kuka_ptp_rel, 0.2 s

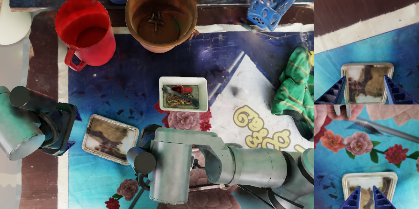R joints -50 -30 56 -117 -48 93 101, 271 -2 59, 5 13 -99, -94 35 0, 19. L joints -45 54 -44 -105 72 85 -32, 328 164 60, -4 -13 -99, 94 -34 0, 57. Camera 302 -20 848, 10 -4 -99, -8 -100 4

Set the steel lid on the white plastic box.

R: PTP_REL {A1 -1.38, A2 -0.47, A3 1.36, A4 0.06, A5 -0.81, A6 -1.03, A7 1.16}
R: GRIP(18.9)
L: PTP_REL {A1 0.02, A2 0.13, A3 0.04, A4 -0.13, A5 0.04, A6 0.03, A7 0.07}
L: GRIP(58.5)
